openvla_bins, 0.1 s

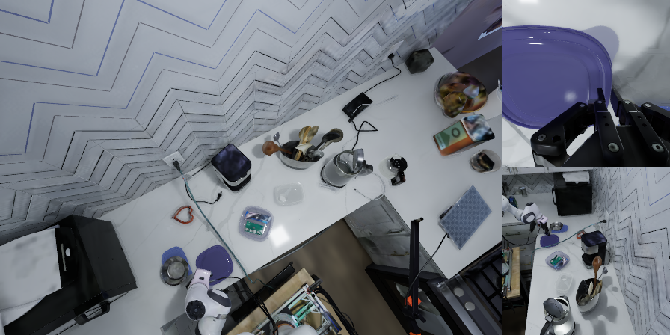R -253 532 1226, -15 6 99, -86 49 -16, 15. Camera 1348, 0 -30 -95

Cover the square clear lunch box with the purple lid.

128 127 124 127 128 128 0
